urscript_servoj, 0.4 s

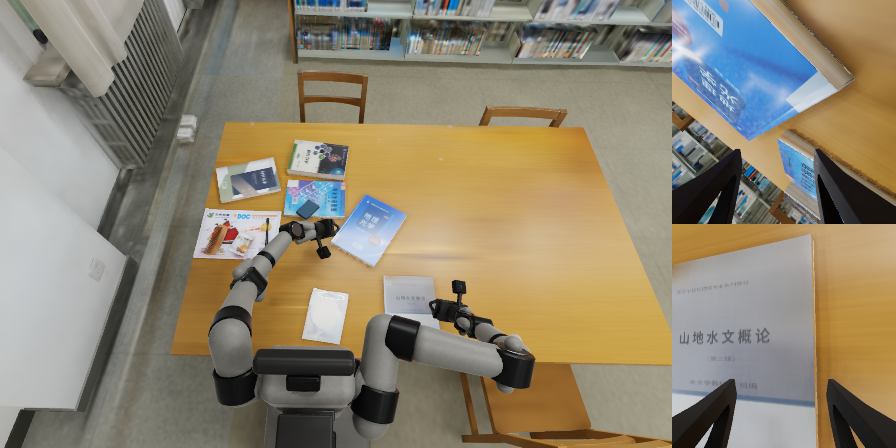R joints -22 103 -63 -107 91 1 -20, 298 -426 63, 54 28 -79, 0 -94 -33, 56. L joints -43 2 -42 -43 -97 -33 -3, 600 -45 64, 45 -57 -69, 7 79 -61, 46. Camera -117 -45 1287, 52 -1 -85, 2 -100 2
servoj([-0.3910, 1.7923, -1.1057, -1.8622, 1.5884, 0.0159, -0.3498]) # right
rq_move(96) # right
servoj([-0.7483, 0.0279, -0.7398, -0.7536, -1.6853, -0.5734, -0.0518]) # left
rq_move(124) # left

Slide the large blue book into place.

rq_move(98) # right
servoj([-0.6590, -0.1250, -0.4079, -0.6317, -2.1174, -0.6449, 0.0583]) # left
rq_move(125) # left
